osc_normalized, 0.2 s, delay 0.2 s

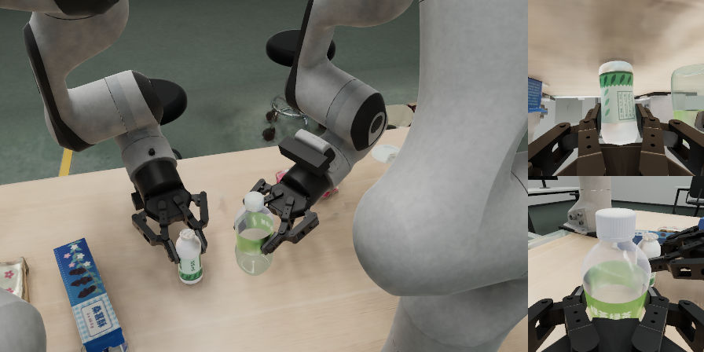R 290 -93 72, -47 82 -33, 86 50 0, 58. L 296 22 63, -88 -24 -41, 26 -97 0, 37. Camera -247 22 629, 76 -19 -62, -24 -97 0

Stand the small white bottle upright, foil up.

[-0.001, 0.002, 0.001, 0.000, 0.000, 0.000, 0.58, 0.001, 0.001, -0.005, 0.000, 0.000, 0.000, -0.66]
